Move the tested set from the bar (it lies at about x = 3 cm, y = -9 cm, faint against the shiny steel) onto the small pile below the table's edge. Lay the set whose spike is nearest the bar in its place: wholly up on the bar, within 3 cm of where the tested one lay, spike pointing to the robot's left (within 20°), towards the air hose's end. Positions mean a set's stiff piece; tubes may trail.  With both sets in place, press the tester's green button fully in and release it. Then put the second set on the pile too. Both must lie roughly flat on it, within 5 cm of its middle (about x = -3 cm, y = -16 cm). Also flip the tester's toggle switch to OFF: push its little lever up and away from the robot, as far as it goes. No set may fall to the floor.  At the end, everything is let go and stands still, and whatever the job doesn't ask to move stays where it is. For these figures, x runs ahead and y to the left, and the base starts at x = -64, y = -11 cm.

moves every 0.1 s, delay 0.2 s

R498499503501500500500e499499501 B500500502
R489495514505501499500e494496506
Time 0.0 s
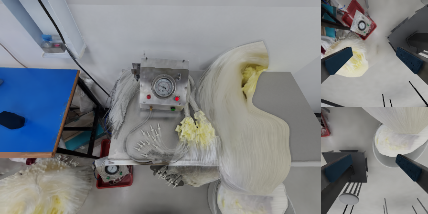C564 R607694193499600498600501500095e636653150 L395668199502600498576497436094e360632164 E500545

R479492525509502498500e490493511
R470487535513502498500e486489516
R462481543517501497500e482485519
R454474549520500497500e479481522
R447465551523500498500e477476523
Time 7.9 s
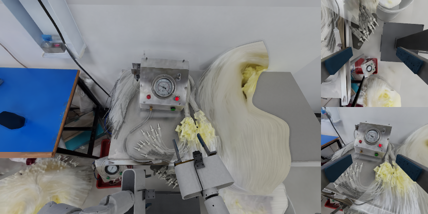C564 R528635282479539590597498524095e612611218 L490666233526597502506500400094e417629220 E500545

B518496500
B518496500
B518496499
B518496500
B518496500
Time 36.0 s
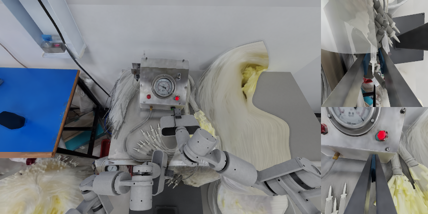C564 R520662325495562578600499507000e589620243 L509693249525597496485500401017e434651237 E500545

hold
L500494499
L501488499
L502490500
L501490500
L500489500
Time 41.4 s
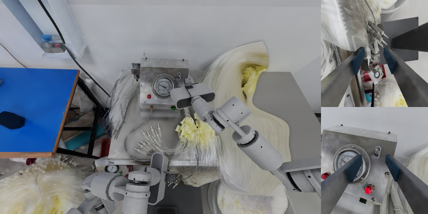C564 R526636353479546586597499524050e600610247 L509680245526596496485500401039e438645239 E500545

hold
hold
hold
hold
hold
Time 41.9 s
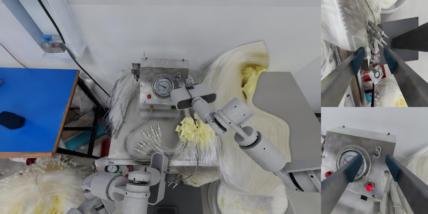C564 R526634352479546586597499524050e601610247 L509680245526596496485500401039e438645239 E500545

hold
hold
hold
hold
hold
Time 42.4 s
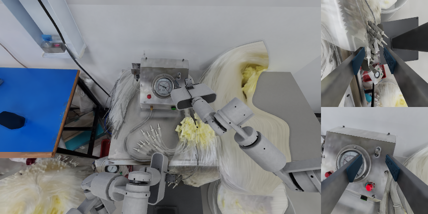C564 R526634352479546586597499524050e601610247 L509680245526596496485500401039e438645239 E500545

hold
hold
hold
hold
hold
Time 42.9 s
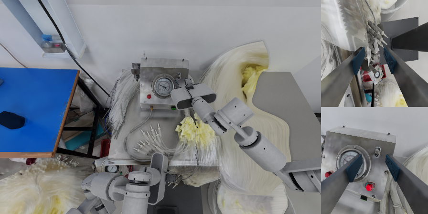C564 R526634352479546586597499524050e601610247 L509680245526596496485500401039e438645239 E500545

done
